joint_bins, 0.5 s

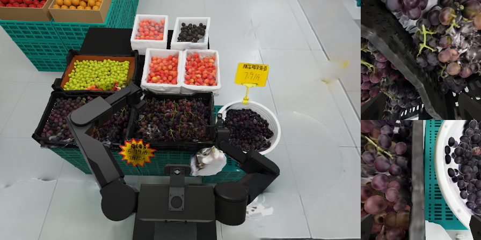R joints -40 43 54 -119 -37 -58 81, 444 -226 136, 56 0 -83, 0 -100 -1, 99. L joints 100 -36 -114 73 100 -1 -80, 538 252 196, -4 9 -100, -59 -81 -5, 75. Camera -103 1 1181, 51 -1 -86, 2 -100 2

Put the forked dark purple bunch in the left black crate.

128 128 128 128 128 128 128 252 123 139 118 121 134 117 142 189
